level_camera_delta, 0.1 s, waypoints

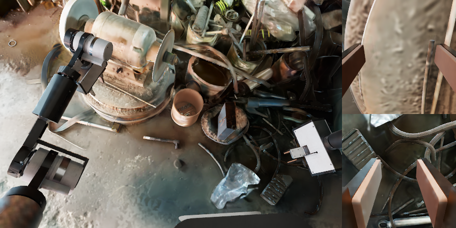R 427 728 151, -12 99 -2, -22 -1 98, 27. L -249 804 434, -2 100 4, 44 -3 90, 58. Camera 950, 5 93 38, 100 -5 0

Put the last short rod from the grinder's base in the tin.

R499500501500500500499 L500502500500499500499
